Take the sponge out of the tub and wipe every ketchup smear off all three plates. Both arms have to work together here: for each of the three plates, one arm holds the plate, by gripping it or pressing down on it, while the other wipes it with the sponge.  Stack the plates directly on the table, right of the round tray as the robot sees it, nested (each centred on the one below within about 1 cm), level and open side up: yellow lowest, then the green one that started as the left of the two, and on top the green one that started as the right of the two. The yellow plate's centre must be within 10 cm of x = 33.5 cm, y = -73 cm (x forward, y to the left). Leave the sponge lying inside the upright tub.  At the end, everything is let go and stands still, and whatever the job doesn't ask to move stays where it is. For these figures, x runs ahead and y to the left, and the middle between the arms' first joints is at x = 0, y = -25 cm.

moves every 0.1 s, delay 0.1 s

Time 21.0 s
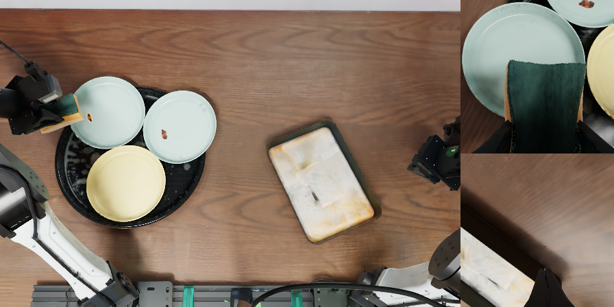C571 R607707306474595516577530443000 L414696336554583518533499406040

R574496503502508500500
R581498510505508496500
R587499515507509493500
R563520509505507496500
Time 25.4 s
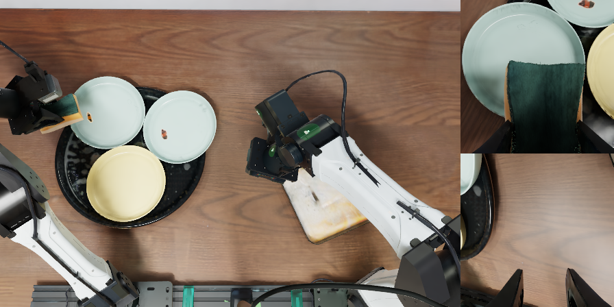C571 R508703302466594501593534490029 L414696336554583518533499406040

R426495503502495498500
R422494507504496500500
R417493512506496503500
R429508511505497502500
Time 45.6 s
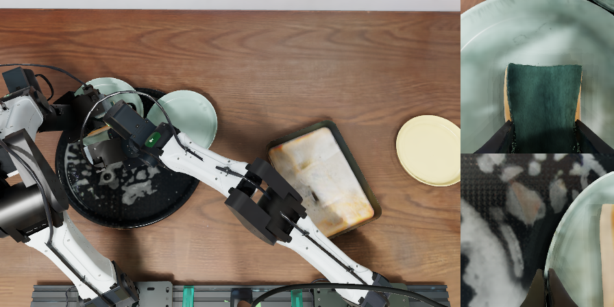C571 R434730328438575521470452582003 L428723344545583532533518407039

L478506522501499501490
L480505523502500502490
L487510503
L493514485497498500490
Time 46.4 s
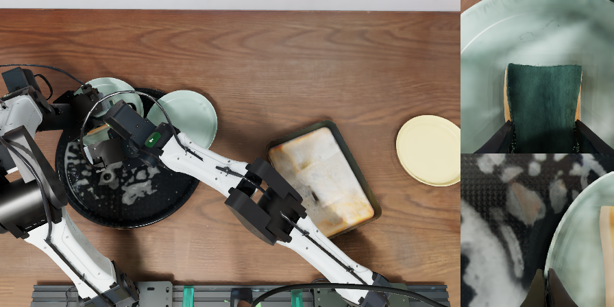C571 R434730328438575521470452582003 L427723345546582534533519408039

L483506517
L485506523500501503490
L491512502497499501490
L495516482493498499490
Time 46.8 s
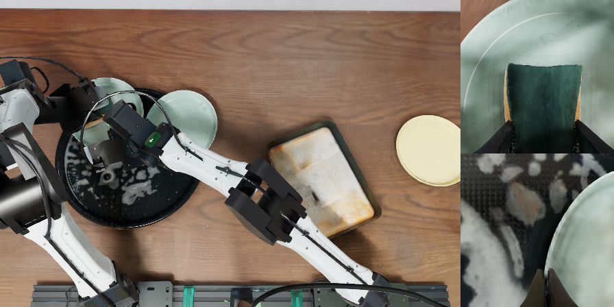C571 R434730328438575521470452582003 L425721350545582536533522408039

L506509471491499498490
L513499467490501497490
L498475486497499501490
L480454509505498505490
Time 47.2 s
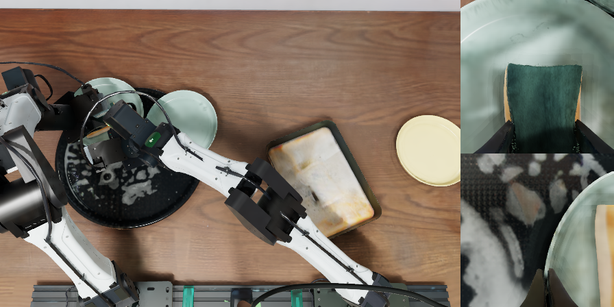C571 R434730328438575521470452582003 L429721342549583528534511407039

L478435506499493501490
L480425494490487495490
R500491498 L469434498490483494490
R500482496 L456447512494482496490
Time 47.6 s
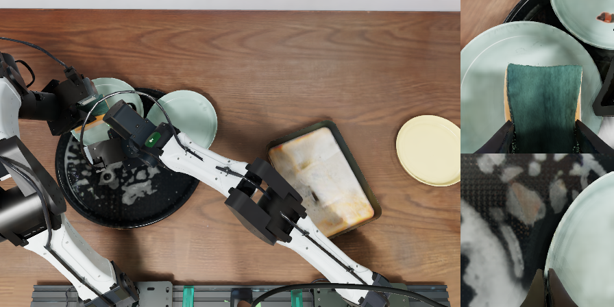C571 R434730328438575521470452582003 L425699341550583524541501409038

R496466495502500501498 L455464518497484498490
R493452494503501504498 L462485517497487497490
R503450485503501503498 L477501510496492497490
R514449479502501503498 L486507505496496498490
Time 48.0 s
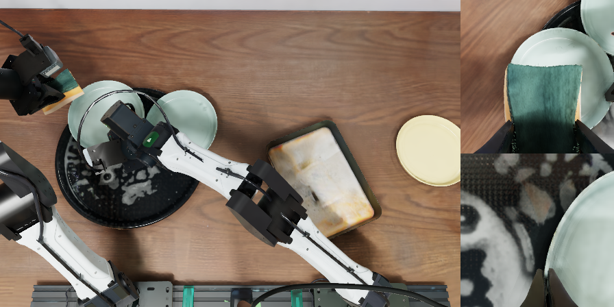C571 R436729324441579518466456583003 L414687346547583531553501415038

R514445484503501504498 L491508502497497498490
R506443494504502507498 L491508501498498498490
R499453502505503508498 L492509501498498498490
R498465503504503506498 L492509500498498498490
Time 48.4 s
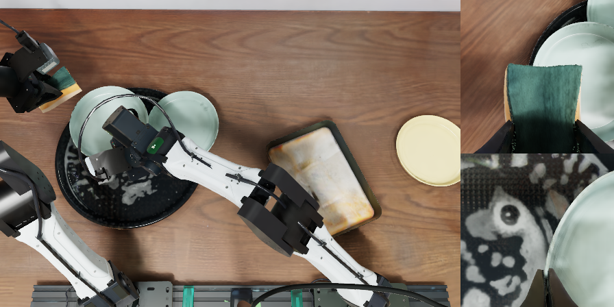C571 R441720318441579517465456583003 L414687347547583531554500416038

R497472504503502505498 L493508500
R497473503503502505498 L496505500
R497472503503502505498 L498501501
R497472503503502505498
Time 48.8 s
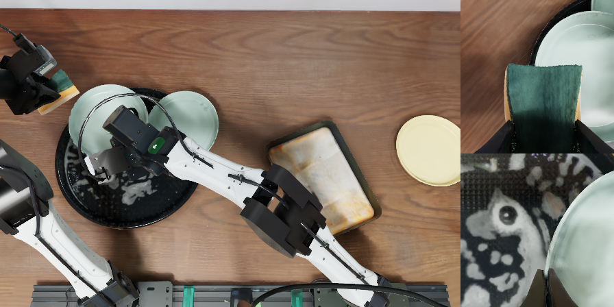C571 R441720318441579518466456583003 L412689346547583530555498417038

R497474503503502505498
R497479503503502504498
R498489502
hold
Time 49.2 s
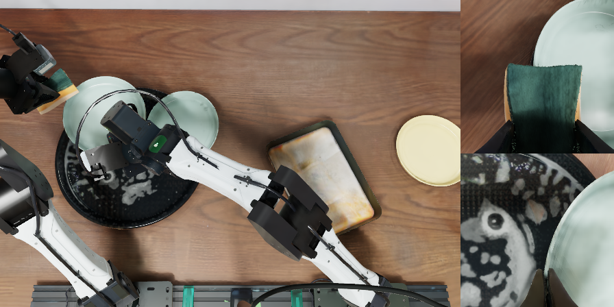C571 R440712319438575521469452582003 L412689347547583530555499417038

R501505500
R501505500
R500505500
R500503500
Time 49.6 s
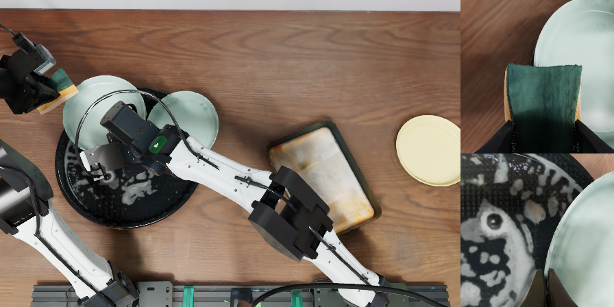C571 R440713319438576522470452582003 L412689347548582530555499417038

R500502500
R500503500
R500503500
R500503500
R500503500
R508499505500504502498
R516495509501508504498
R537494505499512502498
R551485502498515502498
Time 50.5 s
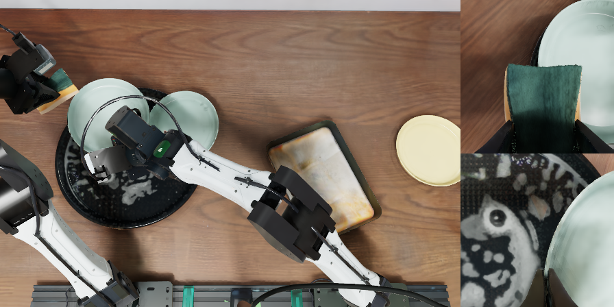C571 R444717318439575524473452584003 L412689347548582530555499417038

R565480502498517502498
R571481502498519502498
R575488500497520501498 L510501500501499501490
R575493499496520500498 L520502500502498502490
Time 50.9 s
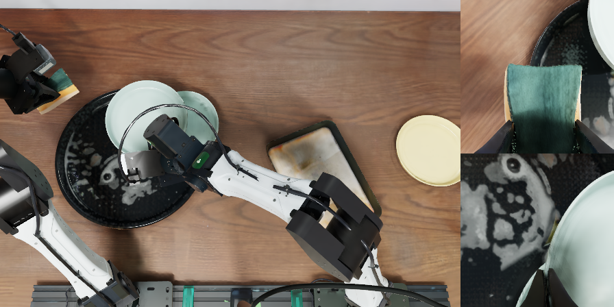C571 R467713315443576532488454588003 L412690347548582531556498417038

R575495498496519500498 L538502490500497501490
R574495499496519500498 L553493482
R573494499497518500498 L561487479501498502490
R572495499497518500498 L559490478501497502490
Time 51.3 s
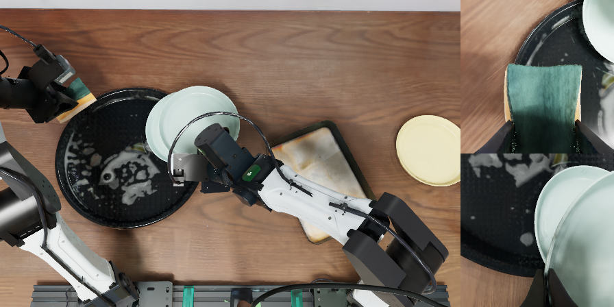C571 R492712312451578538505459591003 L425693343548582531557498418038

R572496498497518500498 L557496476499496501490
R572498497496517500498 L555501475497496501490
R572499497496516499498 L554503474497497502490
R571500497496515500498 L554503473498498502490
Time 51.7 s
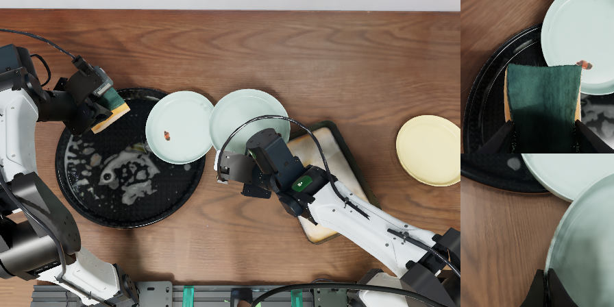C571 R517711311460580545523462589003 L444694336549582531558496419038

R568499497497514501498 L542500479499499503490
R567499496497513501498 L531497486500499503490
R566498497497511501498 L515497494501498503490
R565498498497510501498 L507498495501498503490
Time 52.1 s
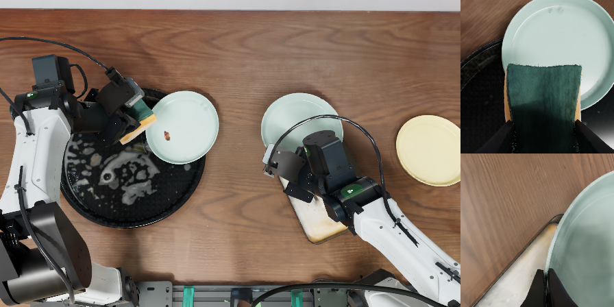C571 R542710310469581550542465583003 L456695331549582529558494418038

R567491507501513501498 L503498496502499504490
R568484514504515501498 L502497497502500504490
R568490510501512500498 L502496497503500504490
R566497504497508500498 L503496497503500504490
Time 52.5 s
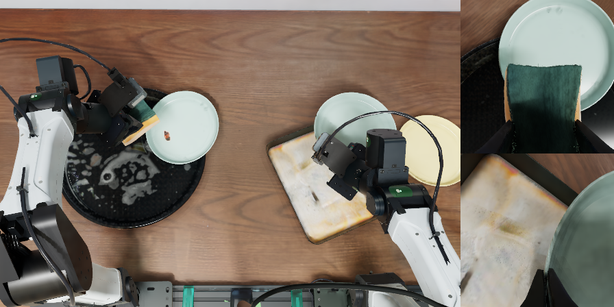C571 R568708312482581555561465571003 L456695331548583529559494419038

R567495506498507500498 L502496497502500503490
R569493510500508500498 L501498498
R574489516503510499498
R579487519505511498498
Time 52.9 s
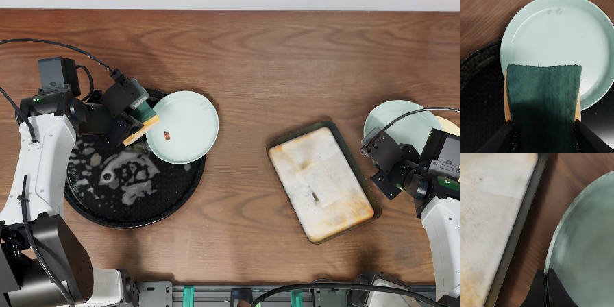C571 R593709312492584554573468560003 L456694330546583531559497419038

R571499518505509498498
R562512516505507498498
R530536502499502502498
R506552490495500506498
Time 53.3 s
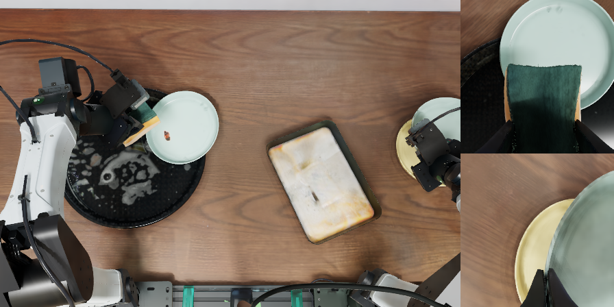C571 R615712316503582558580463548003 L456694330546583531559497419038

R491545488494497506498
R485535488494496506498
R492516495498497503498
R496508498500497502498
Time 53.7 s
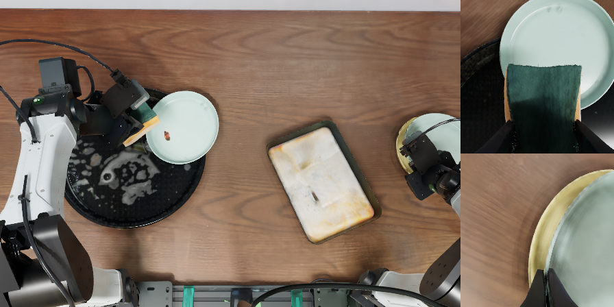C571 R613723313500584554580468550003 L456694330546583531559497419038

R496507498499497503498
R496506498499497503498
R496506499499498503498
R496506499500498503498
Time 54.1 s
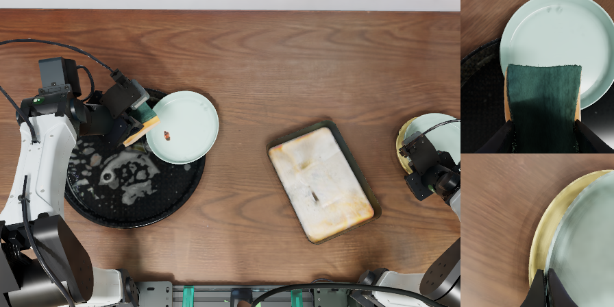C571 R613724313499584554580469551003 L456694330546583531559497419038

R497505499
R498503499
R498501499
R500501499
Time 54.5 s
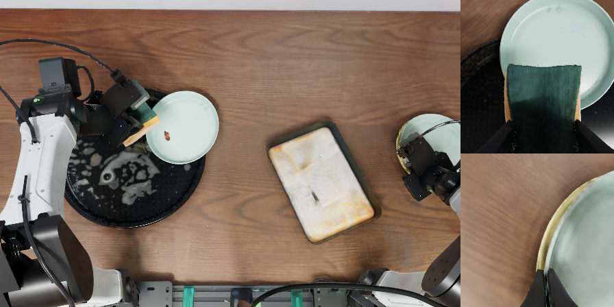C571 R611725313496584554580470553003 L456694330546583531559497419038

hold
hold
hold
hold
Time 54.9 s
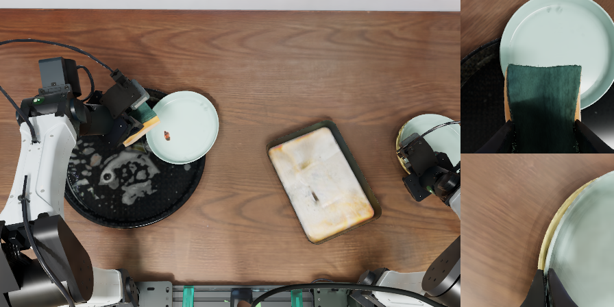C571 R611725313496584554580470553003 L456694330546583531559497419038

hold
R500500500499500500522
R500500500499500500522
R500500500500500500515
hold
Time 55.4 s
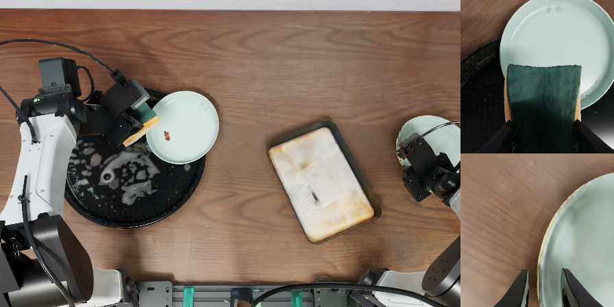C571 R611725313496584554580470553023 L456694330546583531559497419038

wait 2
R505488504502500498500
R510476508504501496500
R510468503503504498500
R510460499502507499500
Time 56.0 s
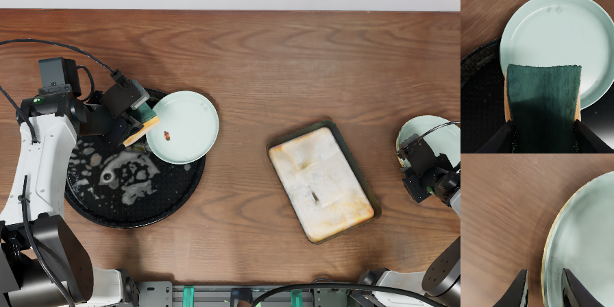C571 R611723312495585552580472553024 L456694330546583531559497419038

R505452490505516500500
R501448483508523500500
R476451490508521504500
R450464496505515510500
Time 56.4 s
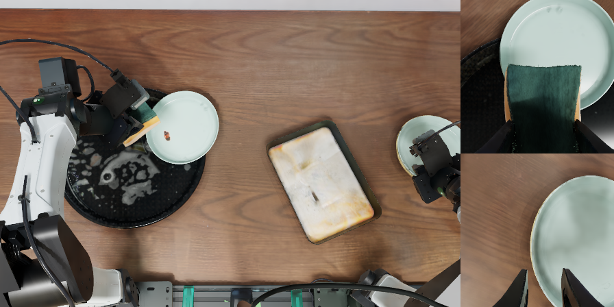C571 R610707308503581558587469539024 L456694330546583531559497419038

R431475515500503513500
R426479527497496513500
R426487525488505517500
R427489520480516520500
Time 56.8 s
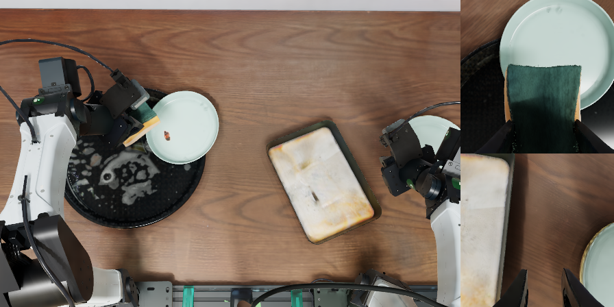C571 R582702313487584553587484547024 L456694330546583531559497419038

R427492517477521517500
R427491522478522512500
R426489525482522507500
R425489526484523504500
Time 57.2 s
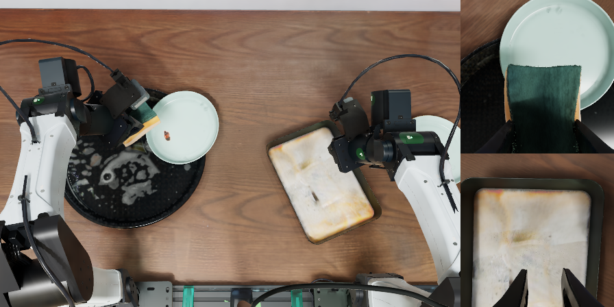C571 R554702317478593529591510540024 L456694330546583531559497419038

R425489526487525502505
R424489527489526500505
R423489527493526500500
R422490527496526500500
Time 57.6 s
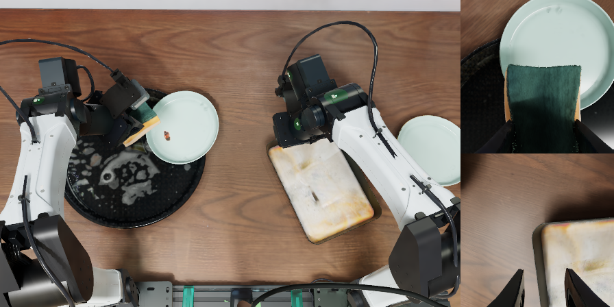C571 R525700324480597516596516523028 L456694330546583531559497419038

R426494525498525500500
R430499524499525500500
R452515518497523497500
R472529512495521494500
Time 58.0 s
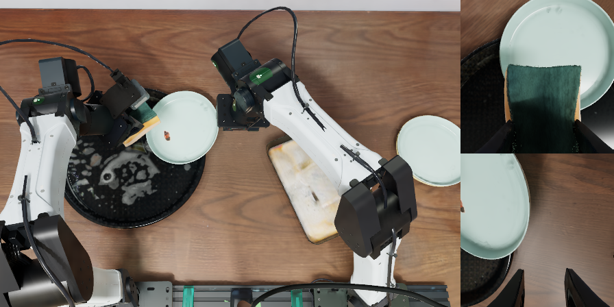C571 R500702330483597514598517505028 L456694330546583531559497419038

R492523507497516494500
R498509507500511496500
R499495506503507498500
R498491506504504499500
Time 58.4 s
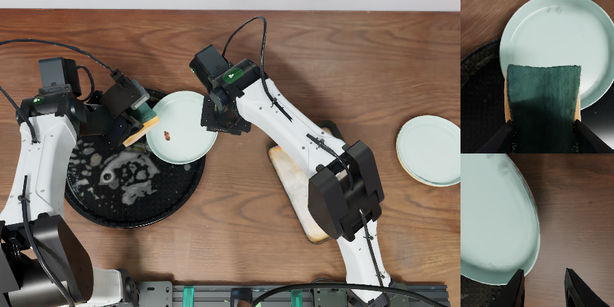C571 R498709330488599510599512492028 L456694330546583531559497419038

R498494504504503498500
R498494504504502498500
R498495503503501499500
R499497502
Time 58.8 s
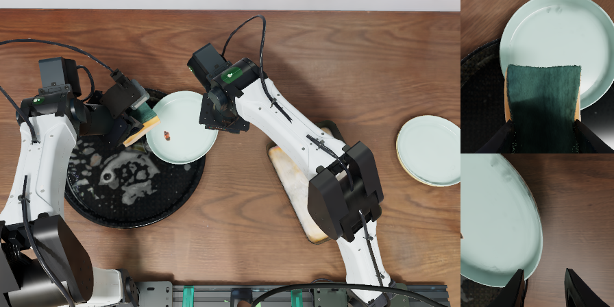C571 R498708331489599512599512491028 L456694330546583531559497419038

hold
hold
hold
hold
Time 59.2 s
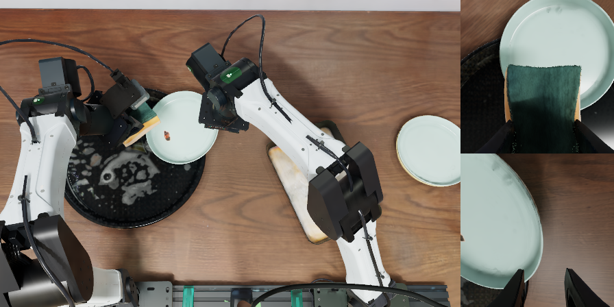C571 R498708332490599513599511490028 L456694330546583531559497419038

hold
R499514500499500499500 L511499516508499495490
R498529499 L522497531516497489490
R499539498497500498500 L537518520510500485490
R504548492494500495500 L546541499499502483490
R504539495495501496488 L533552484491502485490
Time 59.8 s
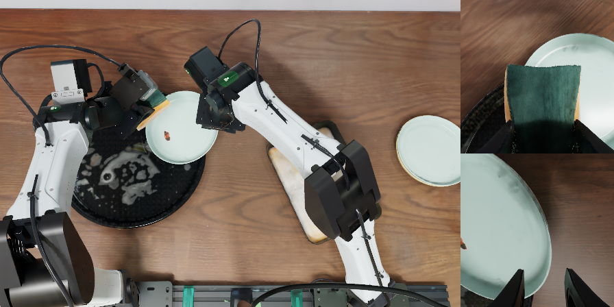C571 R496714333490598514599512491028 L466696340554570546557509419038

R501527498497501498488 L517554479488499488490
R501515499499500499493 L504538485489498493490
R502511498 L500521492493498496490
R503511496 L499510499496498498490
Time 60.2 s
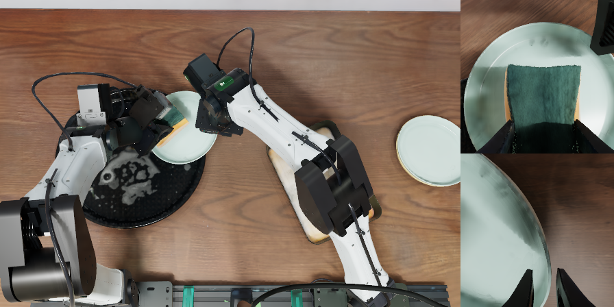C571 R495718334490599514599512490016 L470707334561569540557497418038

R504511495498500498500 L498508499497499498490
R504511495498500498500 L498509499497499499490
R504510496 L498509499497499499490
R503507497 L498509499497499499490
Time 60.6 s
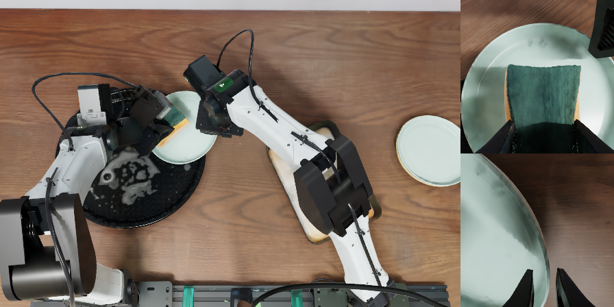C571 R496720333491599513599510490016 L471708335561569539557496418038

R502505499 L498506499
R501502500 L499503499
hold
hold
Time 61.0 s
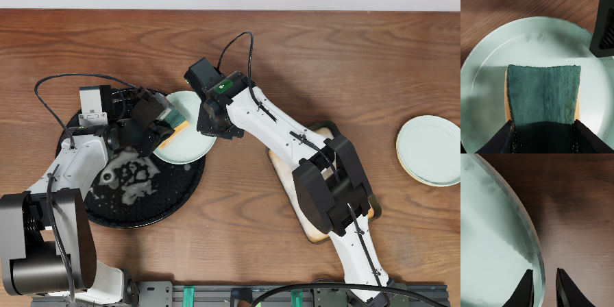C571 R496721332491599512599510490016 L471709334562569538557494418038

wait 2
R500500500500500500484 L503508506502499500490
R500500500500500500484 L508515511505499501490
L512526506
L515534498497500501490
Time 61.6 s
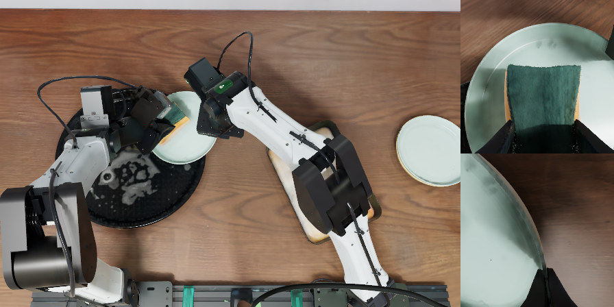C571 R496721333491599512599510490002 L472712338562566543558499419038

L514536492494502501490
L511535490493502502490
L499519505497500502490
L489505520502498503490
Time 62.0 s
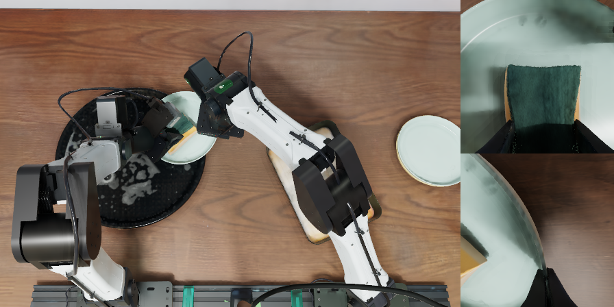C571 R496721333491599512599510490002 L475722335563567539557494418038

L487500526503498503490
L487499527503498503490
L493502508501499503490
L499504489499500503490
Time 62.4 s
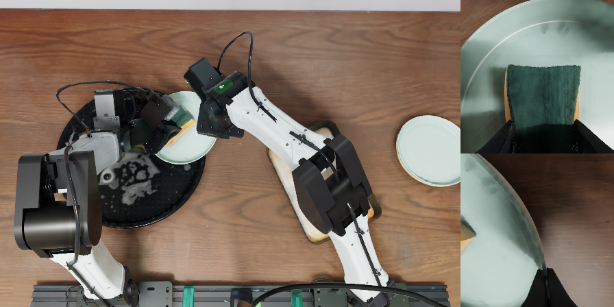C571 R496721333491599512599510490002 L473722341563566541558495418038

L505506478498501503490
L510506472497502503490
L500504492499501503490
L493501512501499504490
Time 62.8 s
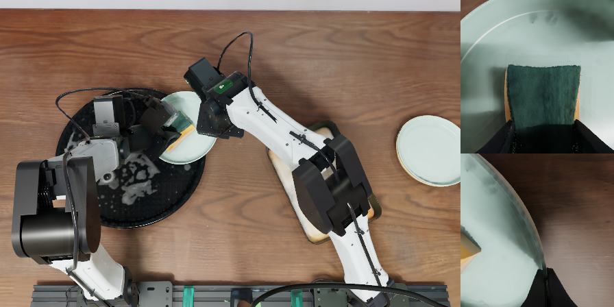C571 R496721333491599512599510490002 L473722336563566540558494418038

L492500521501499504490
L493499526502500503490
L497504505499500503490
L501509482495500503490
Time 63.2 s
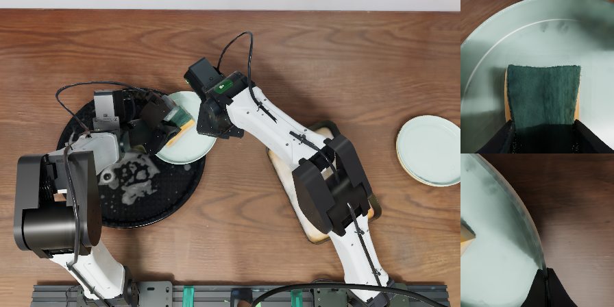C571 R496721333491599512599510490002 L473722341563566541557495418038

L503504469491501504490
L503498462488501504490
L495464487499500505490
L487433513511499507490
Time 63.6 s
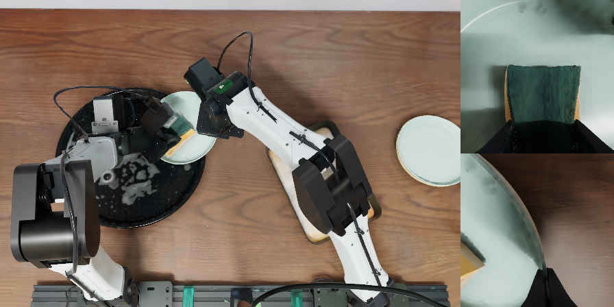C571 R496721333491599512599510490002 L473721331563570532557485420038

R499484506502501502498 L476418509509499514490
R498468511505501504498 L467414496502499520490
R501462507501499509498 L465436492502499521490
R502458502498497514498 L466458500506499519490
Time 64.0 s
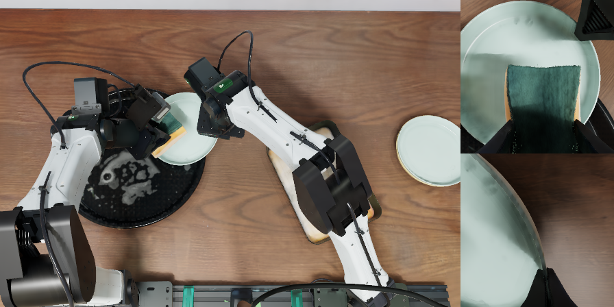C571 R497720332493599510599508490002 L467699327555578528559486421038

R513457501497498518498 L475480504505499514490
R521455502497499520498 L483488504504500510490
R519465500498499517498 L490486506506500507490
R511476499498498514498 L492486506506500506490
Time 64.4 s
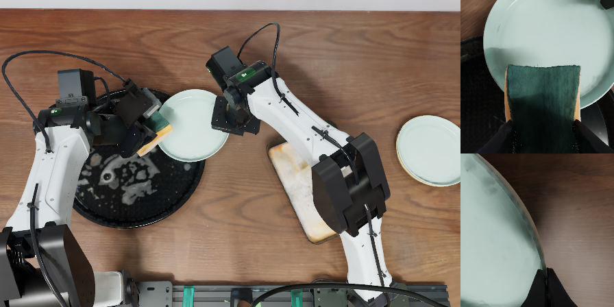C571 R506714332482598503597518485002 L463698326549582528561491421038

R501482497499497511498 L493486506505500505490
R494481497501497509498 L494485506505500505490
R492478501503497508498 L495486505505500504490
R493477502504498507498 L497490503504500503490
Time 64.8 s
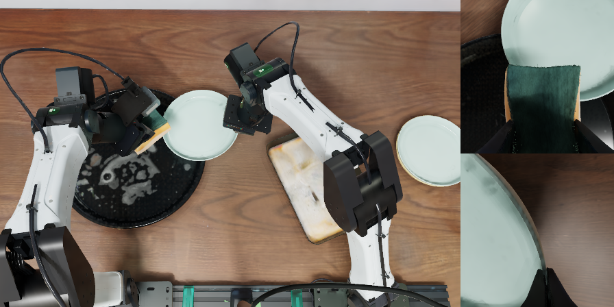C571 R507715330478598499597521485002 L461695328546583531561496421038

R494477503505498507498 L498496501
R494477503505498507498
R495479502504498506498
R497486501503499504498
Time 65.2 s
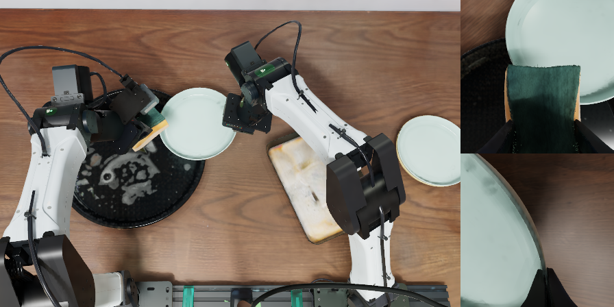C571 R506711331474597502596526487002 L461694328545583533561498421038

R498494501
hold
R501502500
R501502500
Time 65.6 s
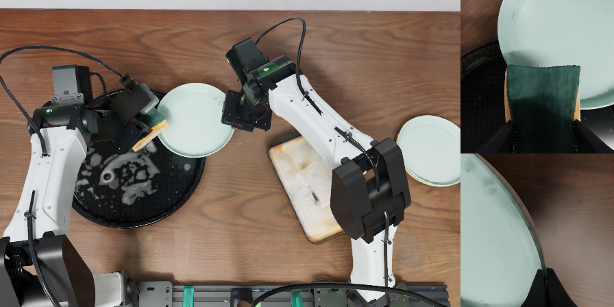C571 R505710331472596503595528488002 L461694328545583533561498421038

R501502500
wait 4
R510500500
R520499500502501501499
R542498495502503501499
R557494491502505501499
R570493486501507500499 L510506498498497499490
